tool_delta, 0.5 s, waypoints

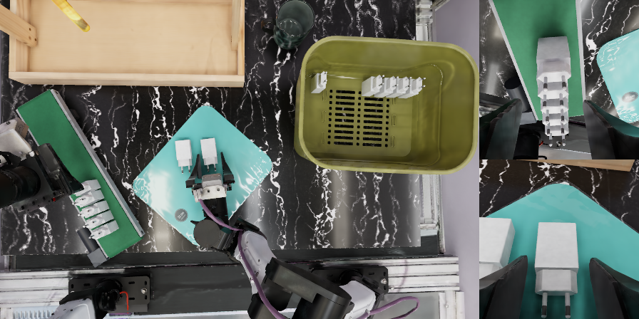R -48 711 15, -13 11 99, 99 -4 13, 56. L -339 585 -55, -1 99 12, 92 -4 40, 56. Camera 741, 4 100 1, 100 -4 0

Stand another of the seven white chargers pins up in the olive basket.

R490498504499501503500
